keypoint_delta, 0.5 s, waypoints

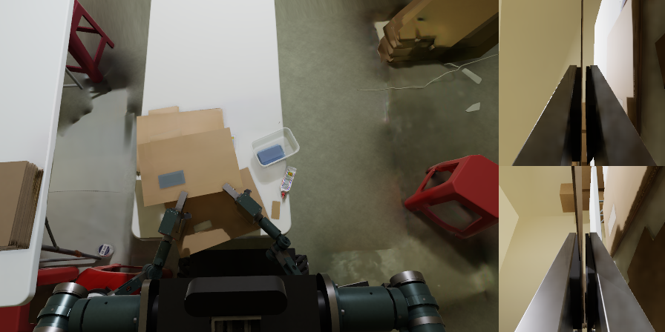R -73 1190 333, -72 0 69, 0 100 0, 2. L -230 1189 303, 28 0 96, 0 100 0, 2. Camera 1291, 1 94 33, 100 -1 0

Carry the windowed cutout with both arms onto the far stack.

R435500586513503512513494512 L431498608517495493517504493
